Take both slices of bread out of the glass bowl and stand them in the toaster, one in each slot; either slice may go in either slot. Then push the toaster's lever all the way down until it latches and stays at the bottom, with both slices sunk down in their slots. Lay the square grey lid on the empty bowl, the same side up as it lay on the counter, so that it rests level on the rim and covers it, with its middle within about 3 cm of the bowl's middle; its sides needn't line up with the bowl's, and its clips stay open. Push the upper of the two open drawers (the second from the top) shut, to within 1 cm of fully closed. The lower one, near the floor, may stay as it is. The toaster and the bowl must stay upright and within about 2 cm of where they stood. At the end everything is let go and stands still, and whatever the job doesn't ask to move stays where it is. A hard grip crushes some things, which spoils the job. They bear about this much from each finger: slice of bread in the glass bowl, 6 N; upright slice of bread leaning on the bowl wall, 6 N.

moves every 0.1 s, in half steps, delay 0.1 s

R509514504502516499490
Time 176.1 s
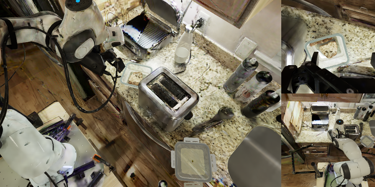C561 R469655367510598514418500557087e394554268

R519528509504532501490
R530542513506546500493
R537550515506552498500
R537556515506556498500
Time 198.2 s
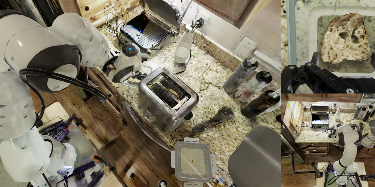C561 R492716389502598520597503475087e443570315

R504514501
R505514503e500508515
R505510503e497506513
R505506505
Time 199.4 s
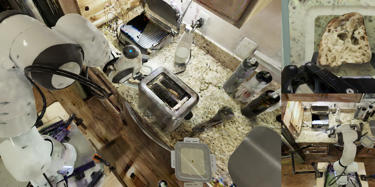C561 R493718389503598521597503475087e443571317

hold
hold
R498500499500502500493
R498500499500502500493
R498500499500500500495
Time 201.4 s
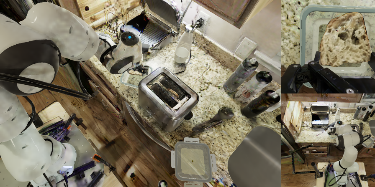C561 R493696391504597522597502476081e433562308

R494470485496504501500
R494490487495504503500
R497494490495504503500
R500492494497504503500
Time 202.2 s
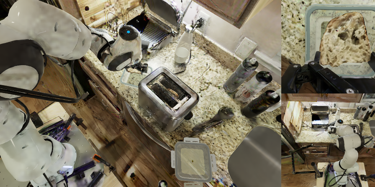C561 R492692389503598521597503474081e429560305

R503498503
hold
hold
hold
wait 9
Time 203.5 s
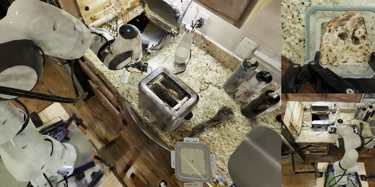C561 R493692389503598521597503474081e429560304

hold
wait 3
R499472498497484495500
R501446498493468489500
R501422496492456486500
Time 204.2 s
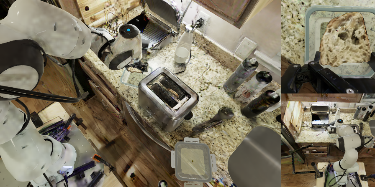C561 R494689390504598519598499482081e428559303

R498404492491450484500
R494396487491446484500
R492396486491446484500
R492398486490444484500
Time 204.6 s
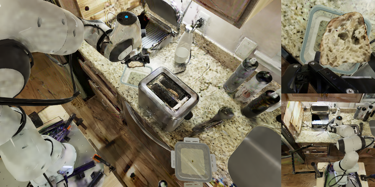C561 R495676390508598516599491508081e423557299

R492402486490444484500
R494406485490444484500
R496412485490444484500
R499422482490444484500
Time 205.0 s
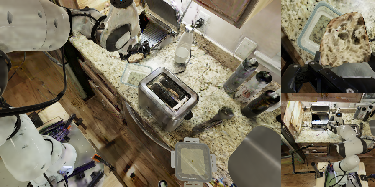C561 R496664389512598514594484531081e418555295

R504432478490444484500
R510444475490444484500
R516452469490444484500
R522460465490444484500
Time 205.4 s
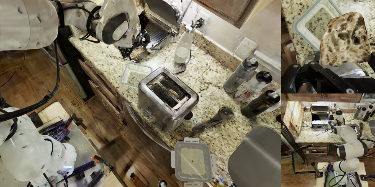C561 R499654386517598513578478559081e415554291

R525468462490444484500
R528476459490444484500
R532482456490444484500
R535488453490442484500
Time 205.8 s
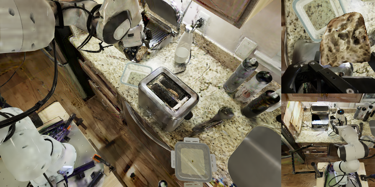C561 R504651382521597513561477576081e414553289

R537494453491442484500
R537498453493442483500
R539500452493442481500
R539502452493442481500
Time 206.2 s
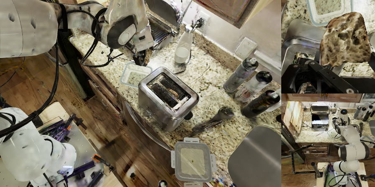C561 R512650375524596514533479592081e414553287

R537500455494442479500
R537500455494442479500
R537500455495442481500
R537500455495442481500
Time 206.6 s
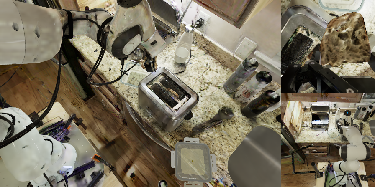C561 R520651368528595516505482598081e415553286

R536498457495444481500
R535498460495444483500
R532500464497444482500
R532500466497442482500
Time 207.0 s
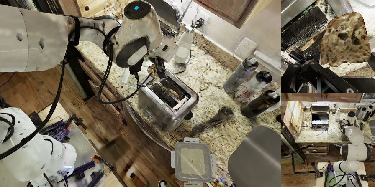C561 R527651361531593518477489597081e416553284

R532500466497442482500
R535502468497442482500
R537502467497444482500
R536512472498448484500
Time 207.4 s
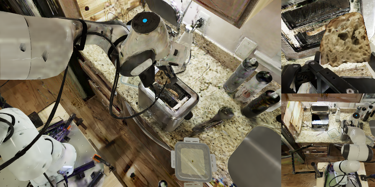C561 R533650355532592523453494588081e417553283

R533518477498454484500
R529522484498460486500
R521518494499472488500
R513520501502482491500
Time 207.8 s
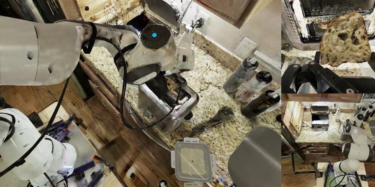C561 R537653350531591526436500577081e419554283

R506518507502490493500
R505520509505494495500
R504520507505496495500
R503522505505496495500
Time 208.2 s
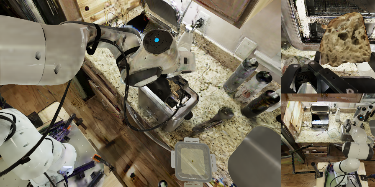C561 R538655351531591527434500575081e421554285

R501522502505496495500
R501518502505498495500
R501512502505498495500
R499506502505498495500
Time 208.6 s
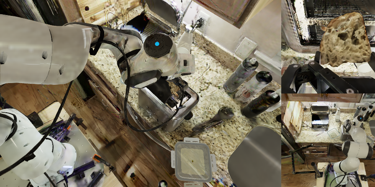C561 R538658351531591527434500575081e422554286

R499502502505498497500
R499502502505498497500
R499502502505498497500
hold
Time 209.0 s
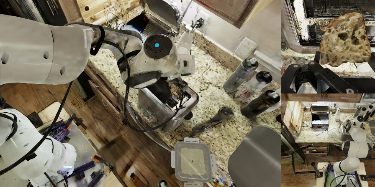C561 R539658351532590529433500574081e422554286

hold
hold
hold
hold
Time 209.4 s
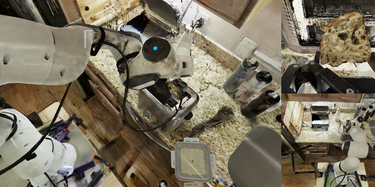C561 R538659351532590529433500574081e422554286

R498496501
R498512499
R495526497
R495540495
R496550493
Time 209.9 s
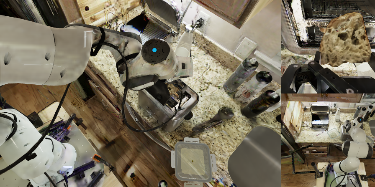C561 R537662351532590530433499574081e422554287

R493544489
R490536486
R485518483496500501500
R483504482495500503500
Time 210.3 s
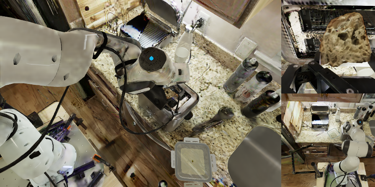C561 R536667349532590530433499574081e423554287

R480492480491500506500
R477484477490500509500
R470484473486502516500
R466486468483502521500
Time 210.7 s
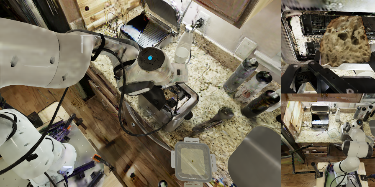C561 R534666348530591527432501573081e422554286

R465490464480504524500
R469494463476504525500
R472502464474504528500
R476506465470504529500
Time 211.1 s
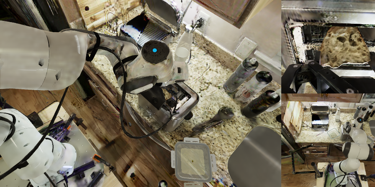C561 R529665344520596520431499573081e420554284

R489516474474506526500
R502526483475506521500
R511534489478508516500
R516540491480506512500
